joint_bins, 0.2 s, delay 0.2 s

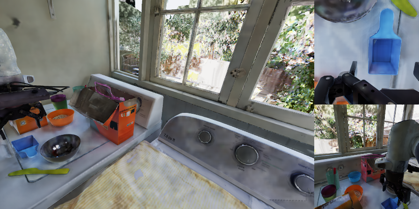R joints 39 -28 7 -171 5 144 -58, 223 221 93, 1 1 -100, -99 -14 -1, 88. Camera 248 -375 430, 70 59 -40, 67 -73 12

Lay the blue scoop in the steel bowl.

128 136 128 128 128 136 127 255
